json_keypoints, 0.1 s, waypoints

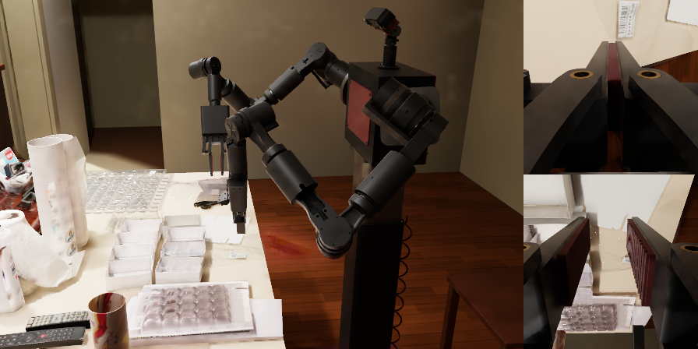R 471 -47 196, 1 41 -91, -100 2 0, 26. L 412 275 142, -5 -43 -90, -10 -90 43, 0. Camera 480 1493 745, -10 -93 -34, -99 10 0
{"right": {"points": [470.5, -96.9, 304.9, 494.3, -47.7, 195.6, 448.0, -46.9, 195.7]}, "left": {"points": [418.0, 326.5, 250.0, 411.0, 266.2, 146.1, 413.0, 284.2, 137.4]}}

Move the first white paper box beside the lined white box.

{"done": true}
